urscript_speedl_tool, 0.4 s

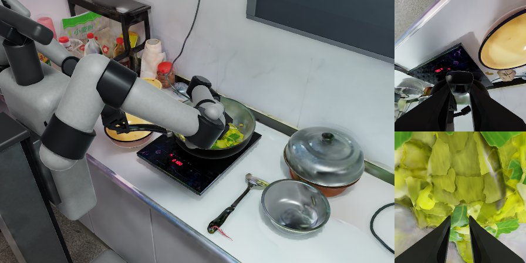R 68 840 966, 0 100 1, 87 0 49, 28. L -228 760 931, 45 88 15, -30 0 95, 28. Camera 949, 1 64 77, 100 -1 0

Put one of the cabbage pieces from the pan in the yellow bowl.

speedl(in_tool([-0.001, 0.000, -0.026, 0.01, -0.01, 0.00]), a=5) # right
rq_move(182) # right
speedl(in_tool([0.000, 0.000, 0.000, 0.00, 0.00, 0.00]), a=5) # left
rq_move(255) # left
